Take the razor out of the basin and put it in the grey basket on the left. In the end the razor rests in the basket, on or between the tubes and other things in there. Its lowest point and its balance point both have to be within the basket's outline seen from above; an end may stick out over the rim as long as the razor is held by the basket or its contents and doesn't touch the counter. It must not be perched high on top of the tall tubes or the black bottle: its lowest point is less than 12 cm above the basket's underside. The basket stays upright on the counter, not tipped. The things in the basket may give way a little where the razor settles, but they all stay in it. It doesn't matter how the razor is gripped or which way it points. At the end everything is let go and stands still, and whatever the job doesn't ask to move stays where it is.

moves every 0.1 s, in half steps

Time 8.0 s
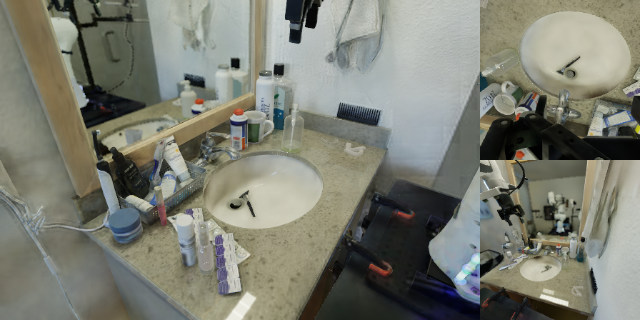C531 R530521397501598522452520415088e633457321

R494526507501504502492
R491552515501508502492
R483578522500512504485
R481594528501516506492
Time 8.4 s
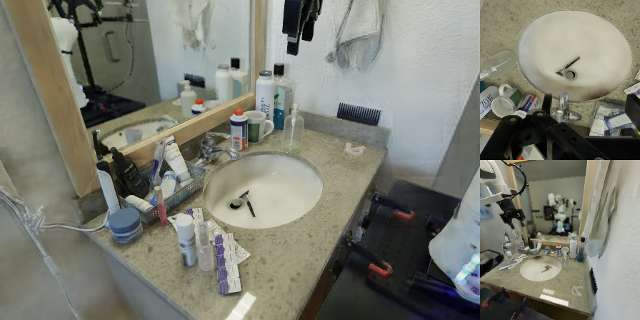C531 R529526397501598521450519415078e632456322

R481598532501518506494
R486572528502514506500
R486570528502516506493
R484570529505518507492
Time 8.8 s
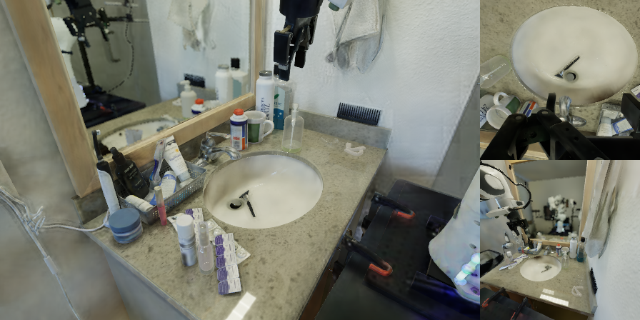C531 R526540401500598520443517419068e627455325

R483582531505520507493
R488564527504516505500
R488568529504516505492
R486572532507518506492
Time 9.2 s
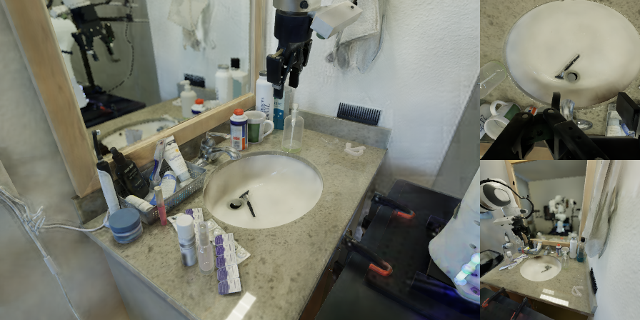C531 R524551403499598520437515424059e622453329

R484582535507522506493
R488566529506516504500
R488570529504518505492
R486574532505520507492
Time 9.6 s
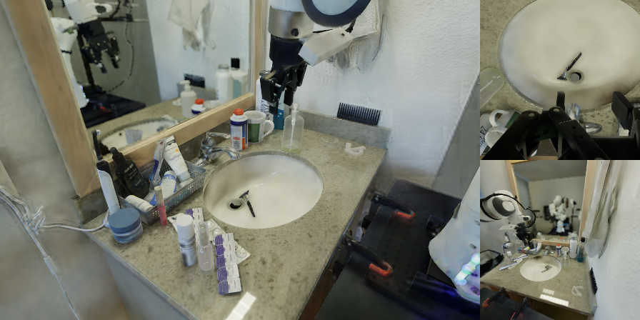C531 R522562406499598520430513430051e616452333

R483584536505522507494
R486566528504518505500
R486572528504518505492
R482574529505520507492
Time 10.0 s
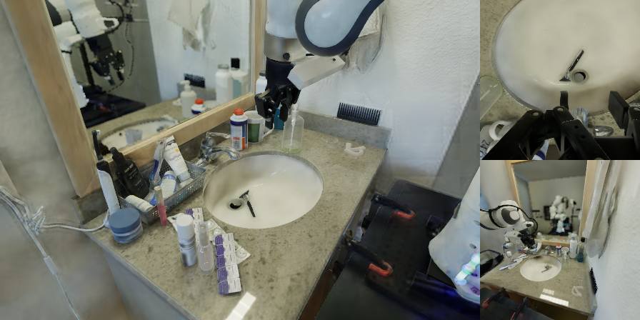C531 R521573410498598521423512437044e609452339

R481584532505522507492
R485568526502518506500
R483572527502518506500
R480576530503520507500
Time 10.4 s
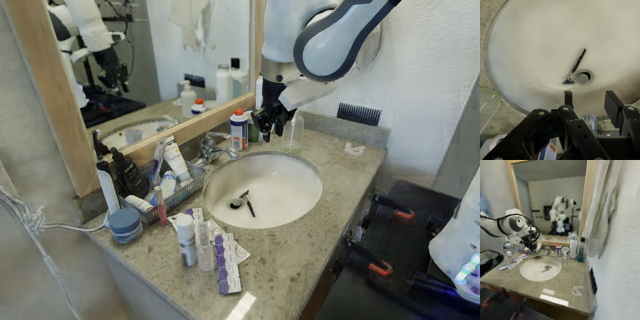C531 R519584413498598522417511445040e602453347

R477584534504522509500
R479566528503516507500
R476570530501518508500
R473574533501518508500
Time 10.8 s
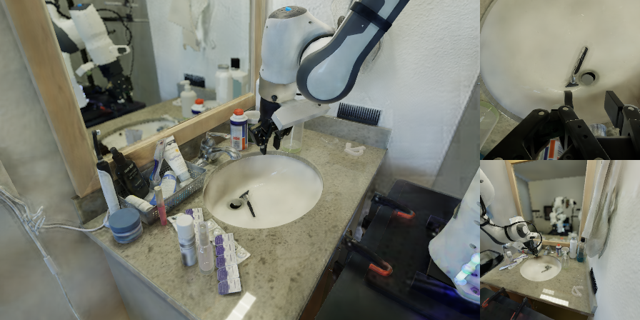C531 R518595415497597523413509452040e595456356

R471584539501522508500
R476568534501516506500
R474574535501516506500
R472578536501518508500
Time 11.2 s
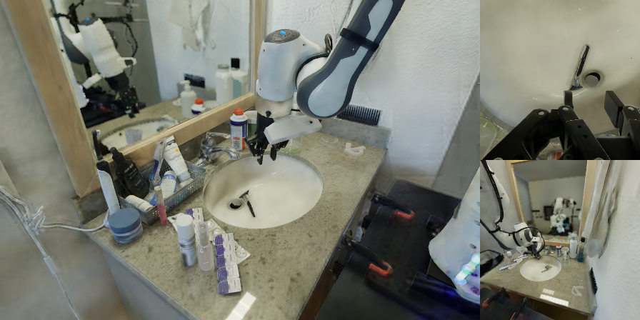C531 R517606419497597523409506460040e588460365

R470588537502520510500
R473570529501514508500
R473576529501514506500
R470578532502514506500
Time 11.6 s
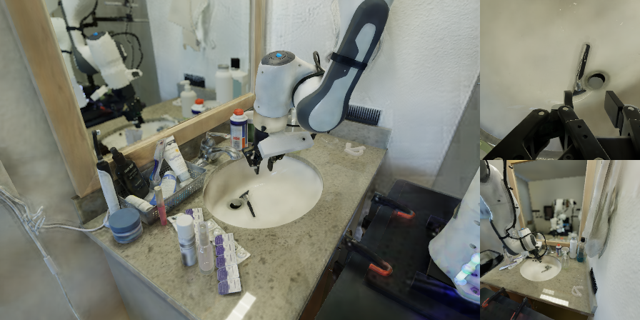C531 R515615421496597523406504467040e581466372

R470586537503516507500
R471570530502512506500
R472576531502510506500
R473580533502510506500
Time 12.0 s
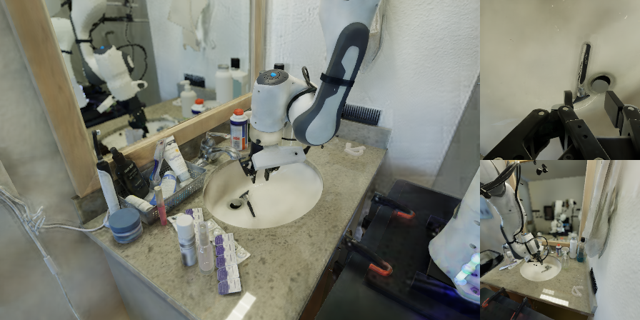C531 R513627425496597523403502474040e572474378

R473584538505510507500
R477572532504508505500
R476566530503504503500
R477556527
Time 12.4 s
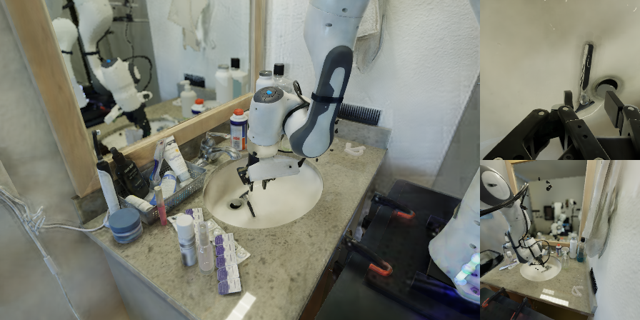C531 R511638428496597524402502478040e565482381

R477548527
R480542524
R483534520
R484528518
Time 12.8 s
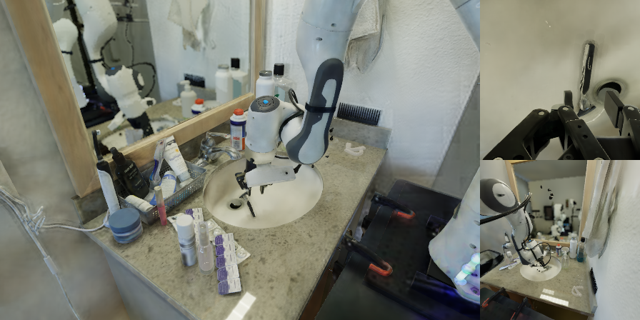C531 R510644430496597524402502478040e561488383

R486524517
R487522516
R487520514
R487520514
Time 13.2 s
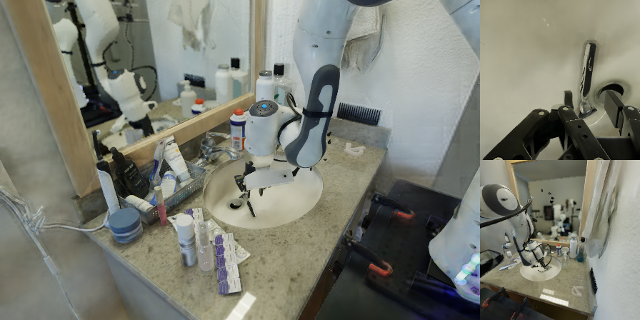C531 R510647431496597524402502478040e560491384

R488516512
R489510511
R491506508
R491502508
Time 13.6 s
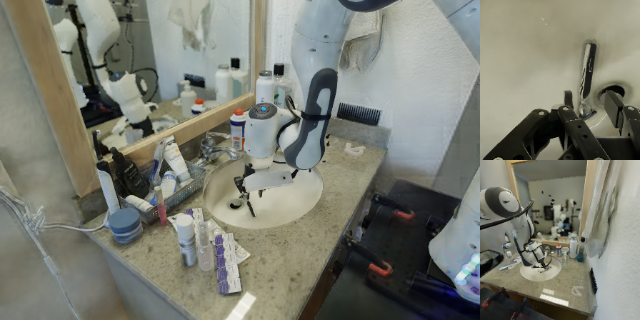C531 R509648432496597524402502478040e559492384

R492500508
R492500508
R493500505
R495500504
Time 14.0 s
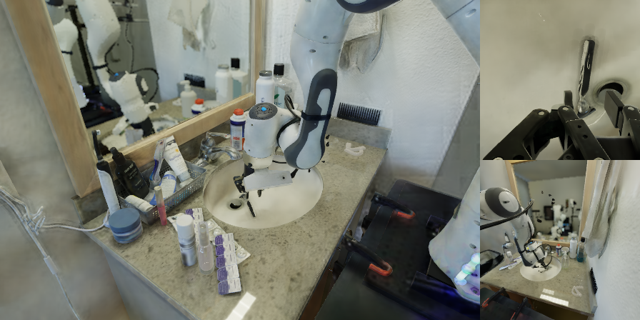C531 R508648433495597525402501478040e558493384

hold
hold
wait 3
R496524506498502501500
R490544513
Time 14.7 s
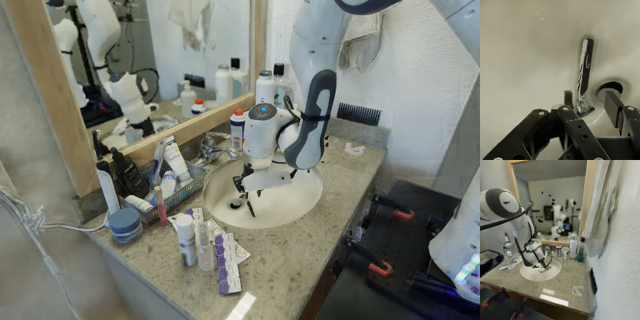C531 R508649433495597525402501478040e558494384

R490546513
R489552515
R491550515
R491546515
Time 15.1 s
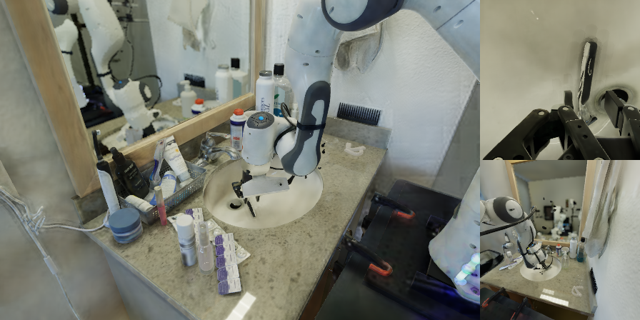C531 R507656435495597525403501478040e555500386

R491540515499504503500
R492530512
R494524511
R493520509
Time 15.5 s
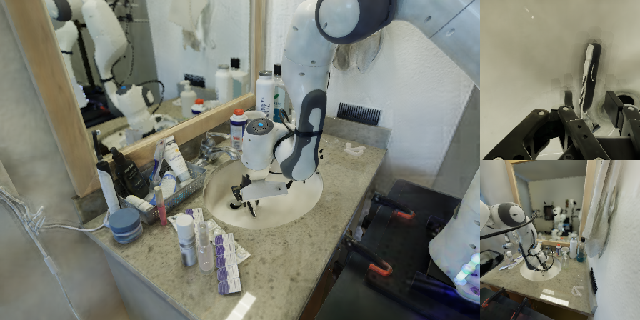C531 R507660436495597525402500478040e554504387

R495520509
R494516507
R496516506
R496514506
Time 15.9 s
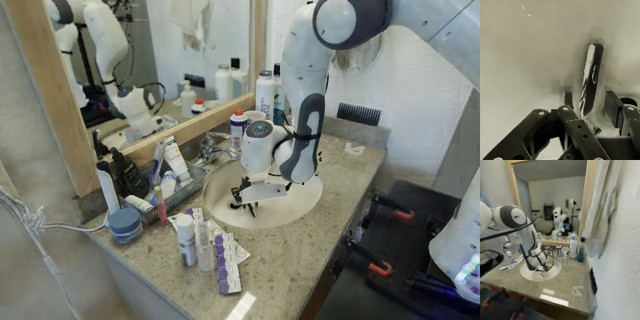C531 R506663437495597525402500478040e553506388

R497512503
R497508503
R497504503500504500493
R499504503500504500493
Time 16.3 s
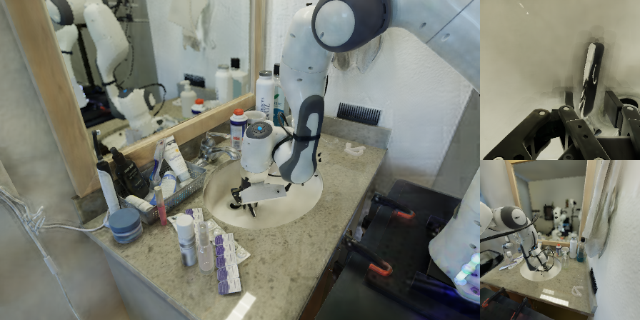C531 R506663437494597525402500478039e553507388

R498504501500504500481
R499506498498504501487
R499504498498502501469
R500500500500500500480
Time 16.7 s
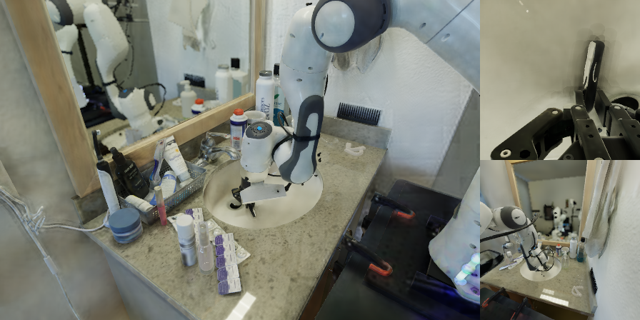C531 R506663438494597526402500478017e553507388

R500500500500500500481
R500500500500500500486
R500500500500500500486
R505486491500500500486
R512474482
R523446462
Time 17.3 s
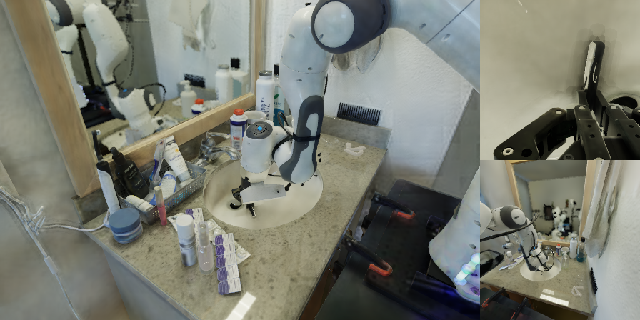C531 R506663437494596526402500478014e552507388

R535420444
R538384425500508500490
R537356413499516503490
R532378428498514501490
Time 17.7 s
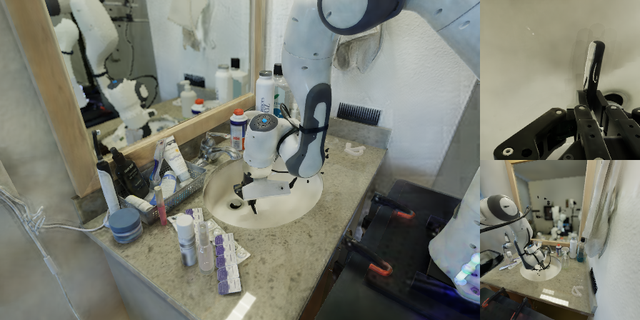C531 R507654431493596526402498480014e552498381

R521372422499522503490
R516370421497532503490
R498362418498542505490
R478354414498550505490
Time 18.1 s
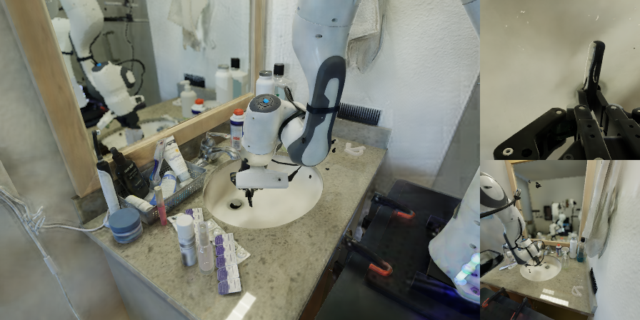C531 R504636420491596527400492495014e558482371

R459358415499552507490
R447366421499554507490
R433382431499556507490
R424396439497556508490
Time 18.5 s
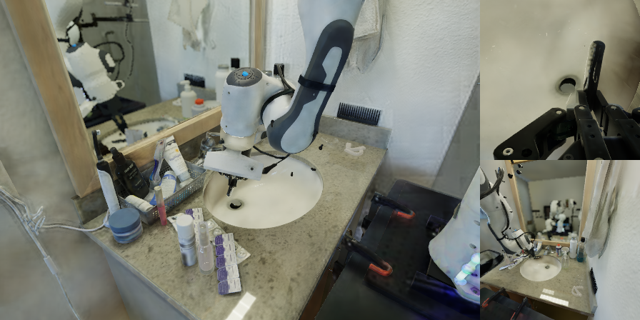C531 R491618410491595529404484522014e565472362

R423418452496550506490
R424436465497542503490
R428450474497538503490
R452468484497528499490
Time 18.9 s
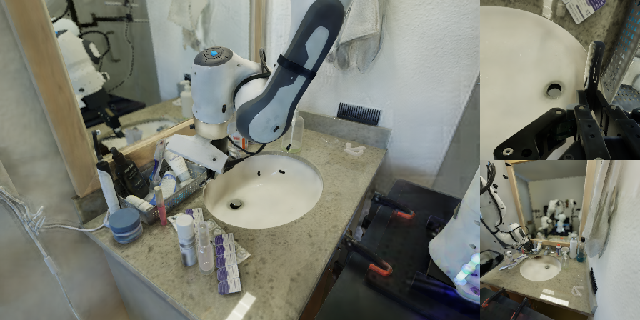C531 R477607405491595530411479541014e565470358

R446478486497526499490
R437484485497526499490
R428486485496526500490
R438490483497522497490
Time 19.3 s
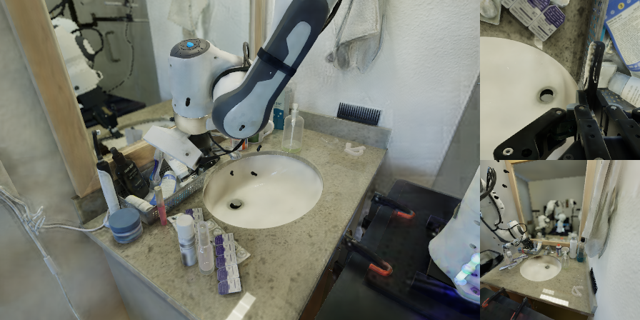C531 R467604404491595531417476551014e562472356

R444496485497518497490
R451502488496514495490
R459504489496510495490
R464504492495508493490
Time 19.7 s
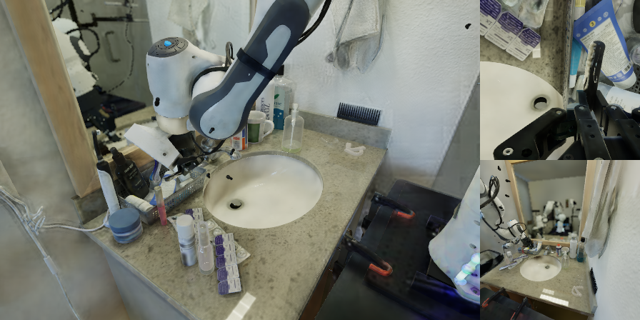C531 R460603403492595531420475555014e558475356

R472502490495508493490
R478500490495508493490
R483500490495506493490
R486500488495506493490
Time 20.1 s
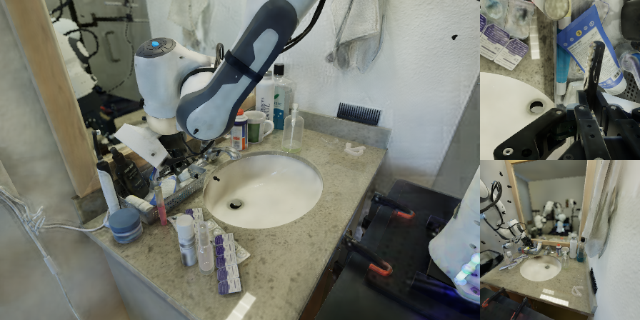C531 R454603403492595532422474557014e555479356

R488500488495506493490
R488500488495506493490
R493500488495504493490
R499500487495504493490
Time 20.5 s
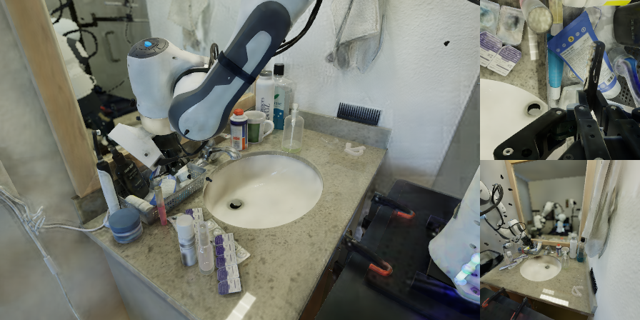C531 R452603403492594532422474557014e554480356

R506500489495504493490
R508500488495504493490
R511500489495504493490
R511500489495504493490
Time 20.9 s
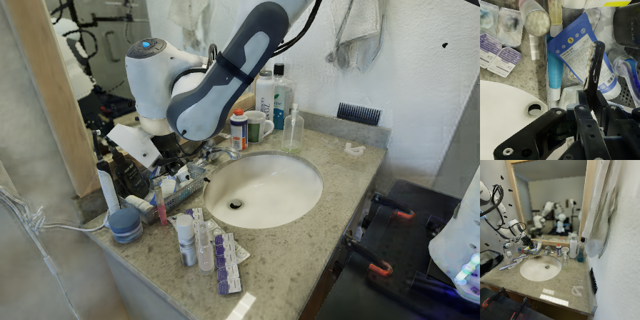C531 R452603402493595531423475558014e553480356

R509500490496502495490
R506498493
R503498497
hold
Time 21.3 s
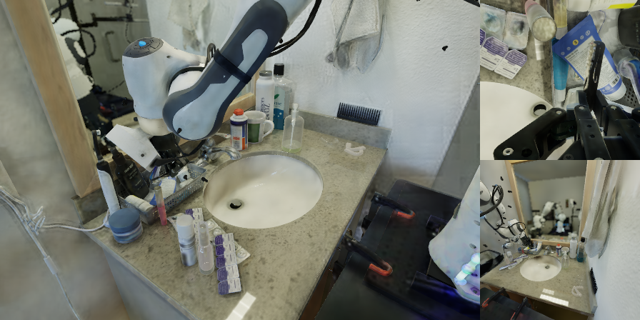C531 R452603401495595530423477560014e553480356

hold
hold
hold
hold
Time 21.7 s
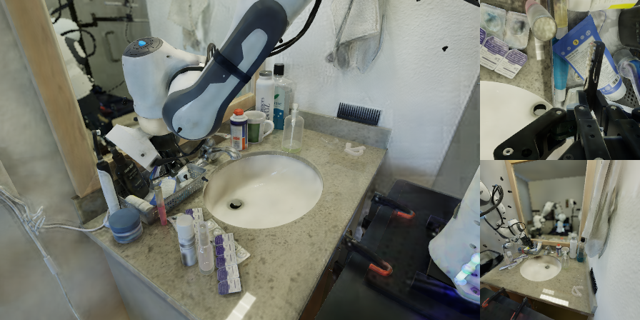C531 R452603401495595530423477559014e553480356

hold
hold
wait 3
R491520495
R484538494
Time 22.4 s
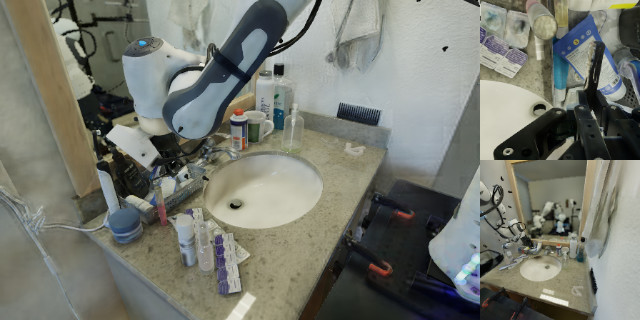C531 R452604401495595530422478559014e553481356

R479548492
R477558497
R477558503
R476552506
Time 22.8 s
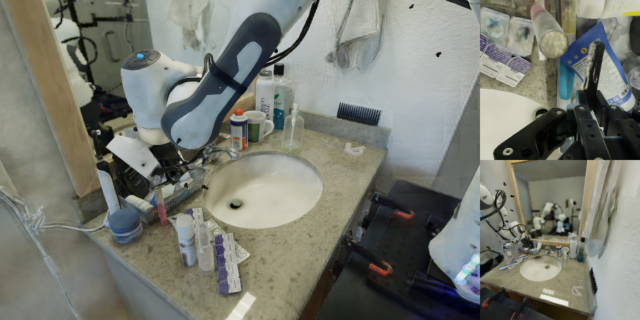C531 R452610400497596529422480559014e551484356

R477544508
R477538508
R478532509
R481530510502502506490
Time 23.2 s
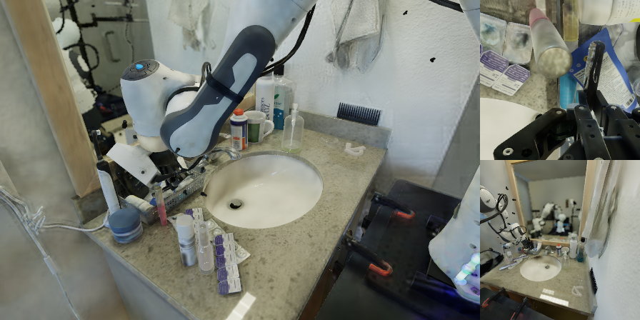C531 R451614400497596529421480558014e549487357

R481528510502502506490
R481528512502502506490
R483524512502502506490
R484520509502502506490
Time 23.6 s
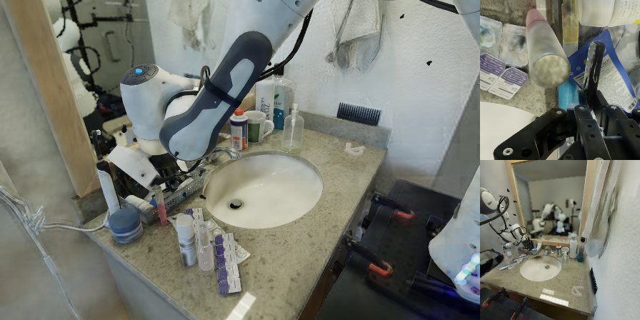C531 R451616401498596529421480558014e548488357

R484516509502502506514
R485514506502502506508
R485512506502502506512
R487512505502502506512
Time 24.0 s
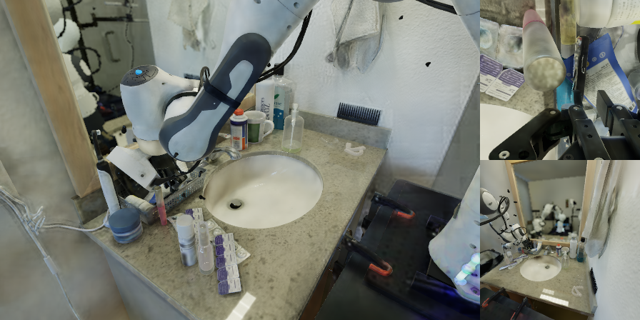C531 R450616401497596529421480558024e547489357

R489512505502502506500
R493510503
R496506500
hold
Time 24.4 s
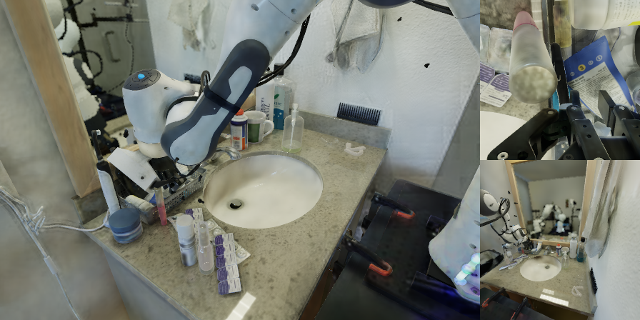C531 R449618402495595530422478559026e546490357

R499496498
R500496500
R503496501
R503498501
R503498501
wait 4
R506474493
R506450484
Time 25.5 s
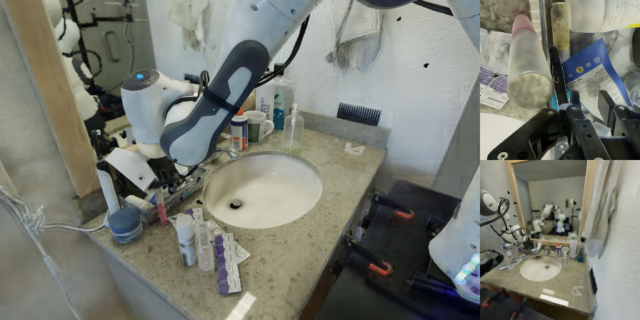C531 R448617402495595530423477559026e547490357

R510406472
R518370462
R532346454
R543338449498500494500
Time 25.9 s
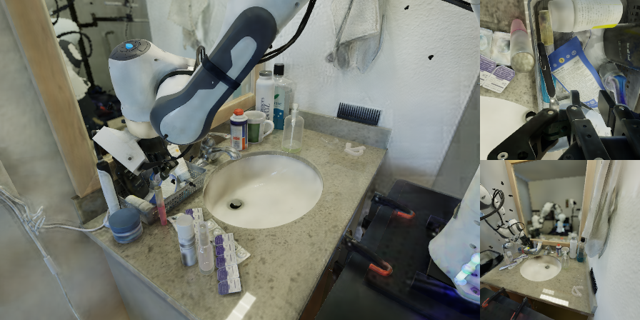C531 R446600399493594532423474558026e551483354

R545384457495500493500
R543434469495500493500
R537480480495500493500
R531506487495498493500
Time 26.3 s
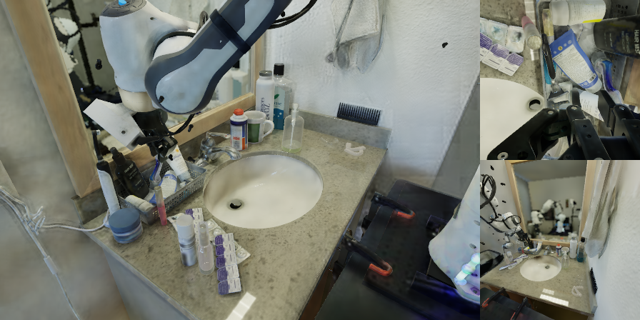C531 R448587395493594532424474559026e558475352

R526512489495498493500
R521508489495498493500
R516500491496498495500
R510496493
